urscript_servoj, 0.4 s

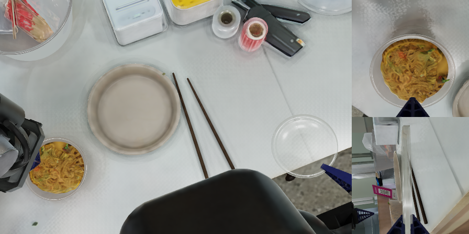R joints 46 -55 18 -83 -5 -70 18, 106 -312 63, 83 52 -19, -17 -10 -98, 7. L joints -66 71 -56 -119 87 88 -22, 309 196 143, 0 0 -100, 73 -68 0, 0. Camera 137 -8 1063, 17 -6 -98, -36 -93 0
servoj([0.7966, -0.9579, 0.3176, -1.4468, -0.0790, -1.2249, 0.3157]) # right
rq_move(237) # right
servoj([-1.1580, 1.2368, -0.9721, -2.0850, 1.5139, 1.5324, -0.3863]) # left
rq_move(255) # left

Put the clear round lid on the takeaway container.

servoj([0.7967, -0.9603, 0.3155, -1.4541, -0.0790, -1.2244, 0.3142]) # right
rq_move(255) # right
